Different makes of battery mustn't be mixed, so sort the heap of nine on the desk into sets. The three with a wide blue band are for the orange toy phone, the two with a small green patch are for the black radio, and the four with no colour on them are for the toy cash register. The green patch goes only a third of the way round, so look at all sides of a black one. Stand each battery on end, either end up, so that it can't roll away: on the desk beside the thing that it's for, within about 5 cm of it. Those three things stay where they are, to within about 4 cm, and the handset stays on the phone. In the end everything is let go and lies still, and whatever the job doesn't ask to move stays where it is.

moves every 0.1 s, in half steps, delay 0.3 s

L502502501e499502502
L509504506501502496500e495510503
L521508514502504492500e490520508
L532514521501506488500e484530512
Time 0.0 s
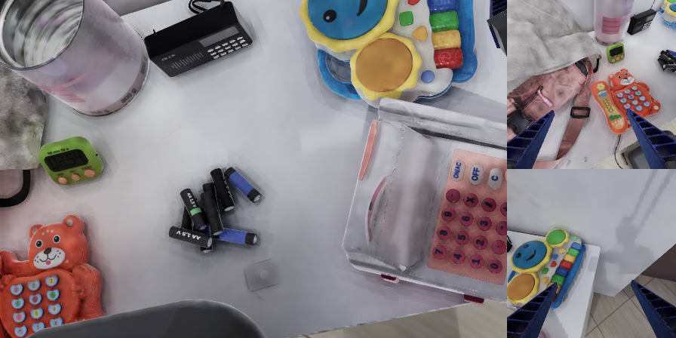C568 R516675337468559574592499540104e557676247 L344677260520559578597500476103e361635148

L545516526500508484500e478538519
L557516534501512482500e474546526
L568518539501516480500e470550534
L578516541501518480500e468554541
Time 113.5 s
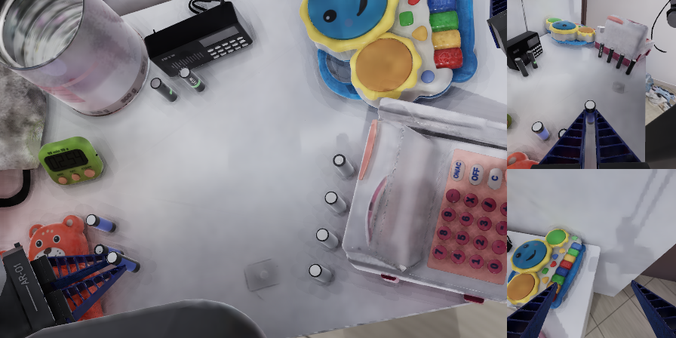C568 R516675337468559574592499540104e557676247 L404695276581539545552489415013e336648182

L487526486503506513490
L489524487503506511490
L494520492500504506490
L499518496e499498504
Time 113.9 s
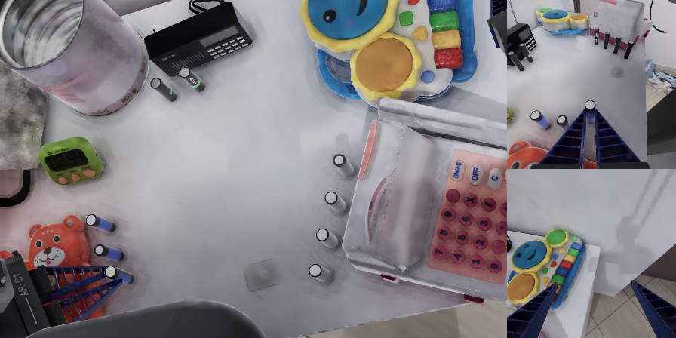C568 R516675337468559574592499540104e557676247 L401699273579545541548497412013e336646182

L501514498
L500510500
L500504500500500500517
L500502500500500500517
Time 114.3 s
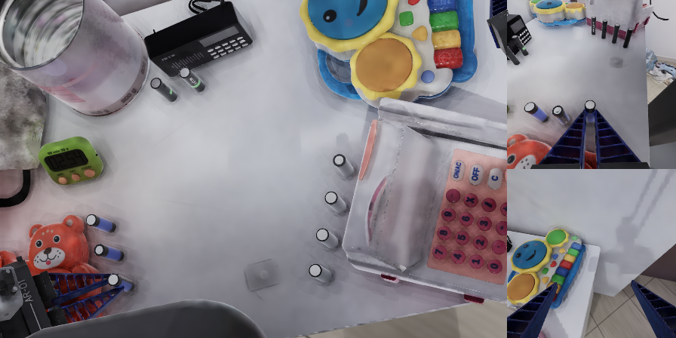C568 R516675337468559574592499540104e557676247 L400703271578548540546499411013e336646182

L500502500501500498514
L500500500
L495488495
L489476493
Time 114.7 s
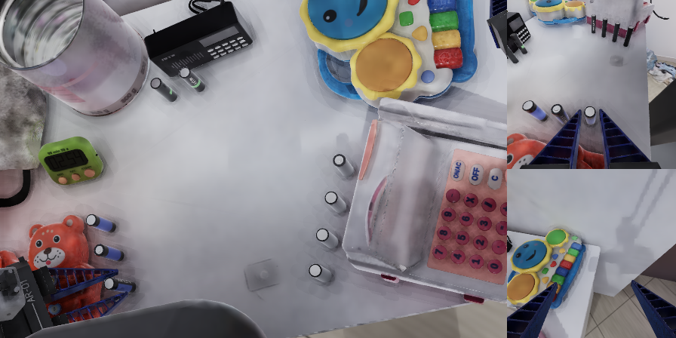C568 R516675337468559574592499540104e557676247 L400704272578548540546500411028e336646182

L478454488
L473436485
L482458491e505474483
L492488498e502486494
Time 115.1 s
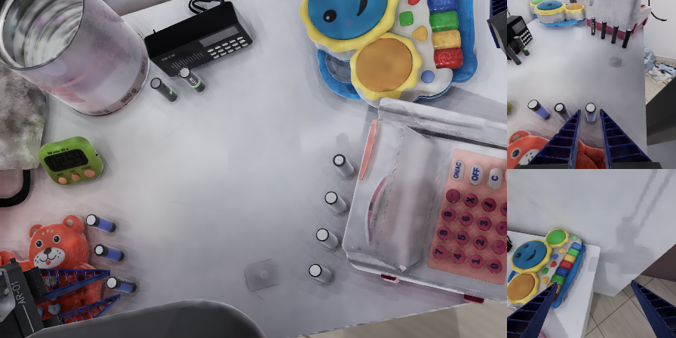C568 R516675337468559574592499540104e557676247 L397699270578548539545499411029e336644180

hold
hold
hold
L500480516499500502514
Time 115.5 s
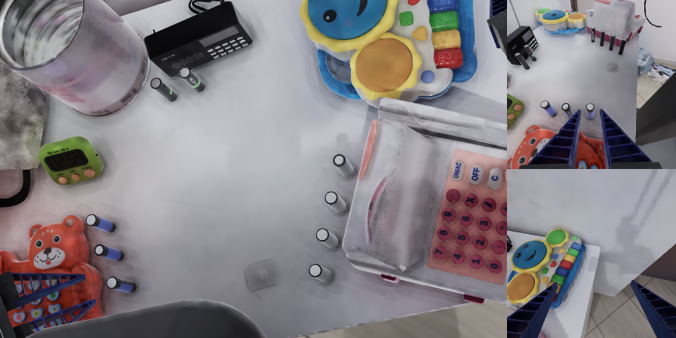C568 R516675337468559574592499540104e557676247 L395694269578548540546499411029e336640178

L501460533499500502514
L503450544502500501522
L503450542502500501515
L503450542502500501522
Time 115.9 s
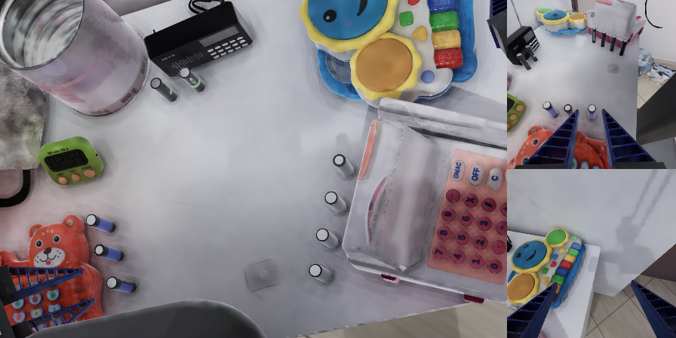C568 R516675337468559574592499540104e557676247 L395691271578548540546498411038e336639180

L503450542502500501514
L501470527502500501508
L499488510
hold
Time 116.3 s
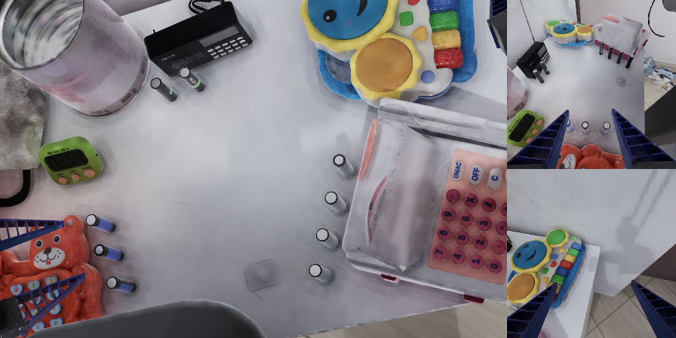C568 R516675337468559574592499540104e557676247 L396681279578548540546499411065e333634187

hold
hold
hold
hold
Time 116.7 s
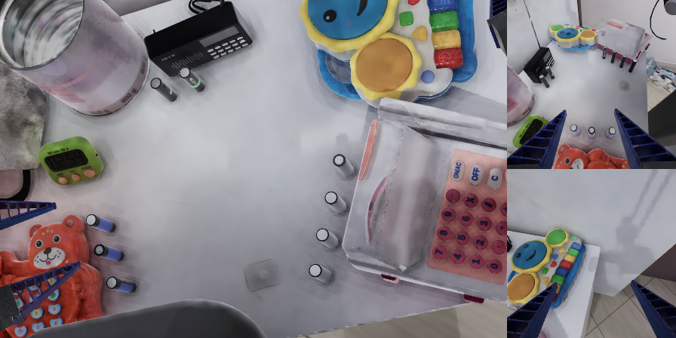C568 R516675337468559574592499540104e557676247 L396679281578548540546499411069e332633189

hold
hold
hold
hold
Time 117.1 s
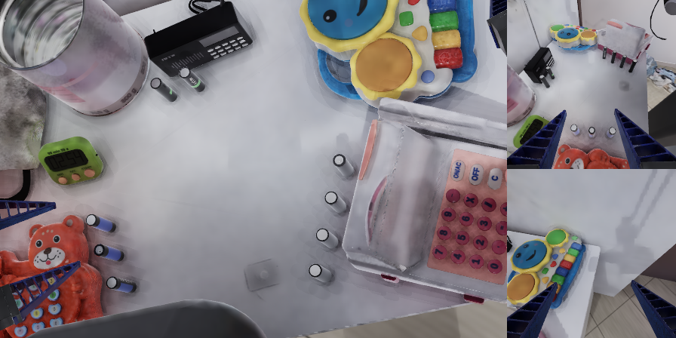C568 R516675337468559574592499540104e557676247 L396679281578548540546500411069e332633189

hold
hold
hold
hold
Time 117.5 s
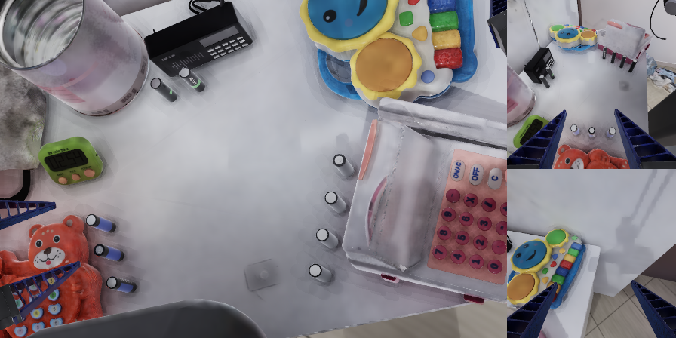C568 R516675337468559574592499540104e557676247 L396679281578548540546500411069e332633189

done
